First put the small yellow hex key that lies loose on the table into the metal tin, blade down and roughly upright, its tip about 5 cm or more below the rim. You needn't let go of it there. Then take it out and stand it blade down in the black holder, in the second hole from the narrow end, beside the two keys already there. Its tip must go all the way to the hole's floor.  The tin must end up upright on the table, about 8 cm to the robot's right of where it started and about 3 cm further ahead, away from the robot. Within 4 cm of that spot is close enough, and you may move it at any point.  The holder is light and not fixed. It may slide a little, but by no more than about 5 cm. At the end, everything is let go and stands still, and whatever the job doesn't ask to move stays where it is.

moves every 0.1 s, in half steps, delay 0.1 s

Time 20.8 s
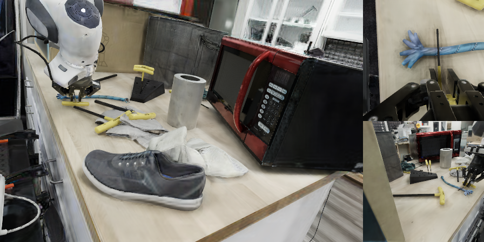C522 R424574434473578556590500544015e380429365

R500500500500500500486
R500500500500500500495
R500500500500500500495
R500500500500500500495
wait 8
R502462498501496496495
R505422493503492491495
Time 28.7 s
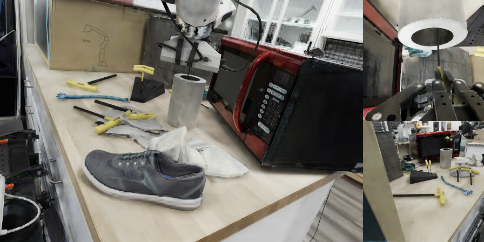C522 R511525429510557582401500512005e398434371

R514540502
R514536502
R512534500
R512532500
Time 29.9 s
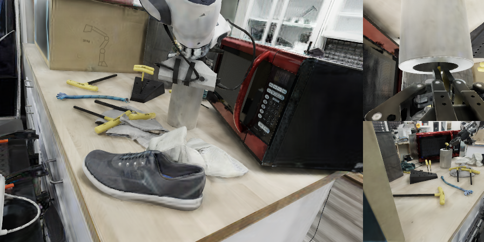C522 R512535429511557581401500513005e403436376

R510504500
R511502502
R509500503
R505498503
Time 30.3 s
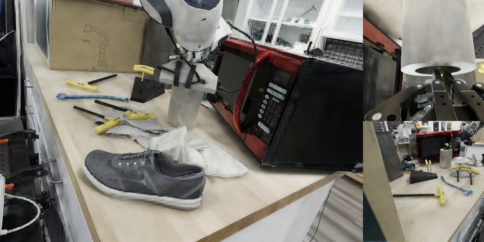C522 R513536429510557582401500512005e404437378

hold
hold
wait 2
R498458498
R498420498
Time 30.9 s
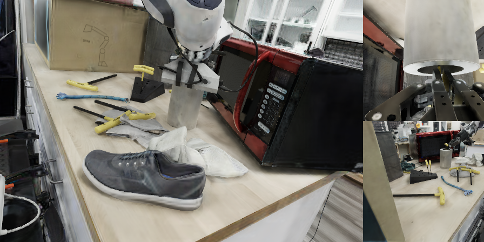C522 R514536430510557581401501512005e404437378

R494386499
R486364498
R461382512
R441410526
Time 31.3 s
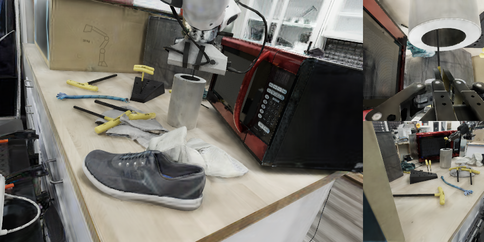C522 R515522431510556582401501511005e400435373

R420454541
R403490550497502505495
R397512551497502505495
R395518550
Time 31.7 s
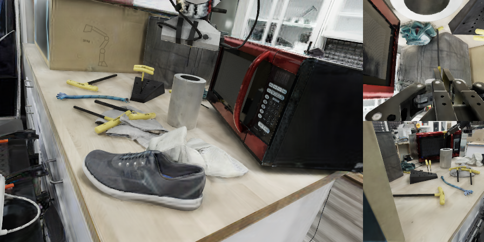C522 R508514437510556582401502511005e393431364

R396518545
R398514543
R400516543
R402522544
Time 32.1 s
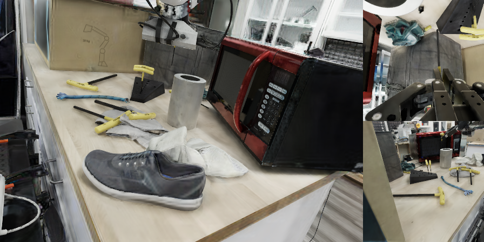C522 R496516446510557582401501511005e388430359

R407524541
R415538540
R421550539
R429558534
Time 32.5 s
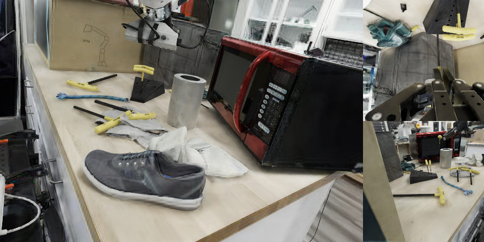C522 R484520454509557582401500511005e385430356

R432568533
R438576532
R448576529
R463582522493500497495
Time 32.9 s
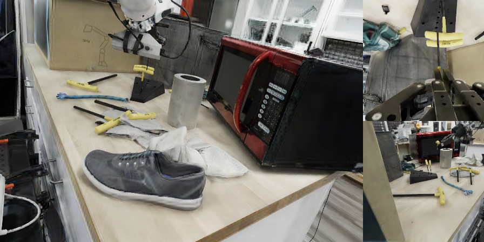C522 R475528461509555583401498512005e385430358

R474580516493500497495
R484576511493502495495
R489558506493500497495
R491550506
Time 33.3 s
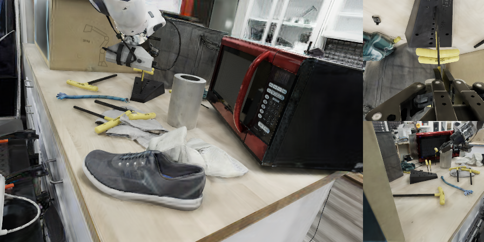C522 R472538464510556582401499513005e387430365

R493540505
R495534507
R497532507
R499530506
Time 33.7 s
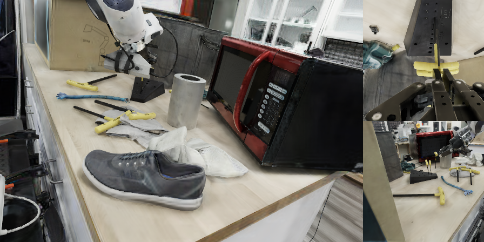C522 R471543464510557582401499513005e388431369

R499528506
R499528506
R499526506
R499520504
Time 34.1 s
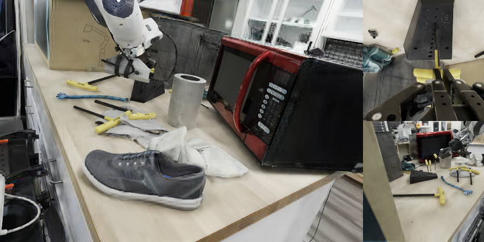C522 R471547465510557582401499513005e389432373

R498516502
R498510502
R496506503
R496506501
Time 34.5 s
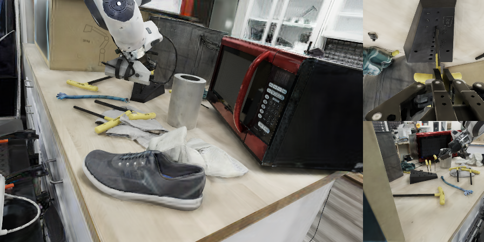C522 R472548466510557581401499512005e390432375

R496506501
R496506501
R496506499
R498504498
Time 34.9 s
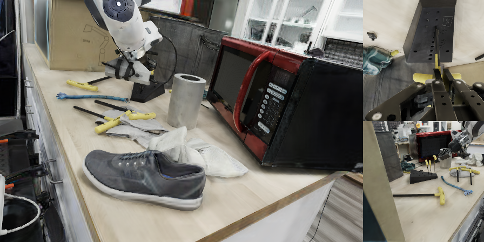C522 R471548466509557581401500512005e390432375

R499502496
R501500496
R501500496
hold
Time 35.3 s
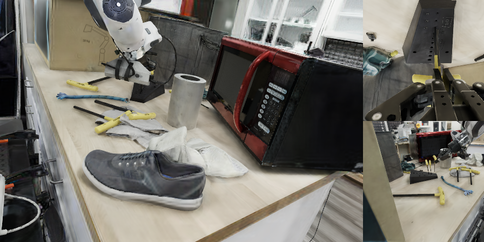C522 R471549466509557581401500512005e390432375

hold
hold
hold
R497506507
R498512514
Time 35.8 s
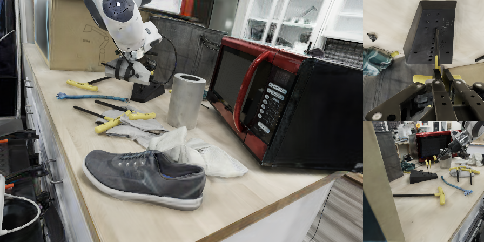C522 R471549466510558581401500512005e390432375

R498512514
R500516512
R502518512
R506516511
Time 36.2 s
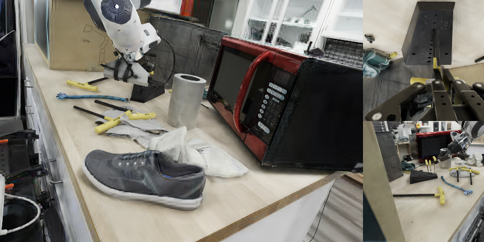C522 R470550467510558581401500512005e390432377

R506514511
R506512511
R504510512
R504508512
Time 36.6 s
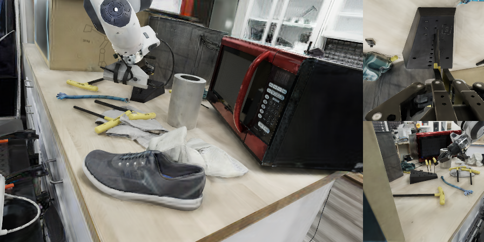C522 R471553467511558580401500513005e391433378

R504506512
R502506512
R502506512
R502506512
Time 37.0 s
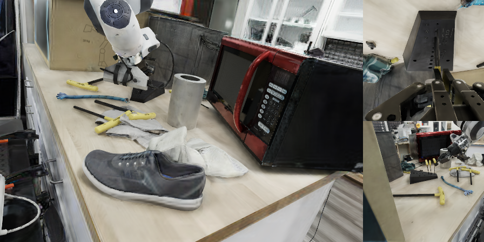C522 R471554467511559580401501513005e391433379

R502508512
R502506512
R502504512
R502504512
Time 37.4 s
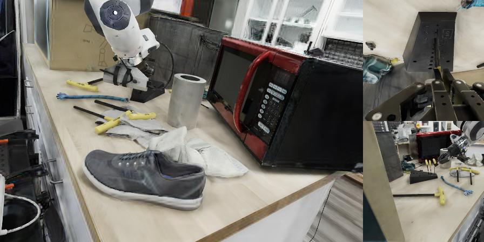C522 R471554467511559580401501513005e391433380

R502504512
R502504512
R502504512
R504504510
R503504506
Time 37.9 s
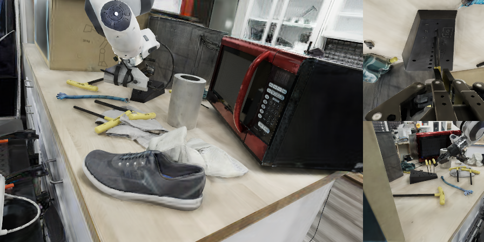C522 R471554468510558581401500512005e391434381

R502504500
hold
R502496498
R502492498
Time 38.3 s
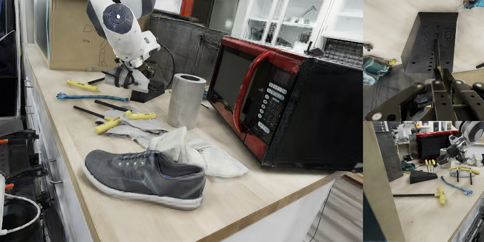C522 R471556469509558581401500512005e392434382

R502492498
R500494500
R498494500
R498494500
R498494500
R498494500
R498494498
R498496498
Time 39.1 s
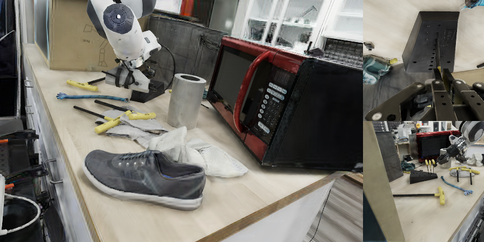C522 R471555468510558581401500512005e392434382

R498496498
hold
R497502496
R497502496
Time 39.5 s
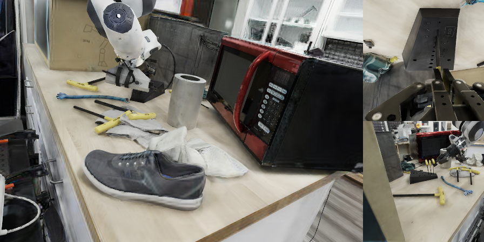C522 R471554469510557581401500512005e392434382

R497504496
R497504496
R497504496
R497506496
R498506498
R498506498
R500506500
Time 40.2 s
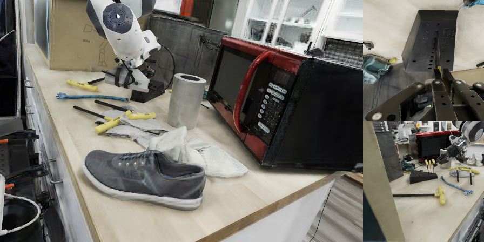C522 R471555468510558581401500512005e392434382

R500504500
R500504500
R500504500
R500504500
R500504500
R500504500
R500504500
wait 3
